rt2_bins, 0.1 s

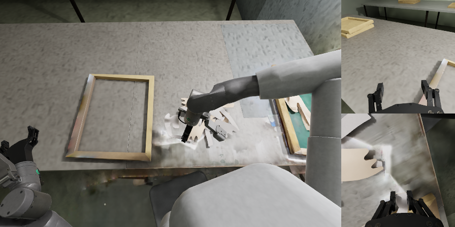R 322 -55 101, -13 19 -97, -76 62 22, 21. L 440 492 298, 90 36 -25, 37 -93 0, 72. Camera 131 74 791, 43 -14 -89, -31 -95 0

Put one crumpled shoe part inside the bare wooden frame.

0 133 149 128 134 131 128 255 128 128 128 128 128 128 0
